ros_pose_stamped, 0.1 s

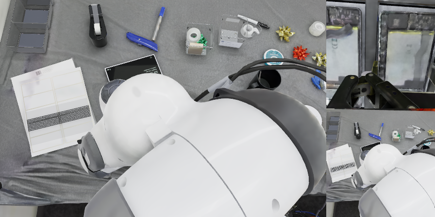R 387 242 25, 0 0 -100, -6 100 0, 76. Camera 154 182 899, 35 -7 -93, -1 -100 7
pose: {position: {x: 0.3873, y: 0.2417, z: 0.0252}, orientation: {x: 0.031, y: -1.000, z: 0.002, w: 0.002}}
gripper: {position: 0.0758}

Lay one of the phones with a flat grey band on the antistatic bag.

pose: {position: {x: 0.3863, y: 0.2409, z: 0.0360}, orientation: {x: 0.024, y: -1.000, z: 0.002, w: 0.002}}
gripper: {position: 0.0362}
